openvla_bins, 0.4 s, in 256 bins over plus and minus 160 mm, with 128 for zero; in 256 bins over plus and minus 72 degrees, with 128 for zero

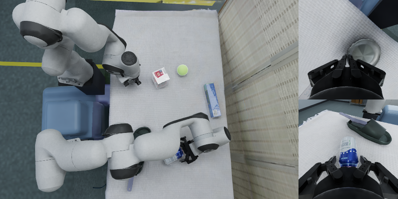R 160 305 1171, -63 45 63, -45 -88 17, 84. L -91 -122 1253, 0 19 98, -59 -79 16, 7. Camera 1243, -1 -19 -98

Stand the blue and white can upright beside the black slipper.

126 129 130 128 128 128 252 126 198 114 128 128 128 0
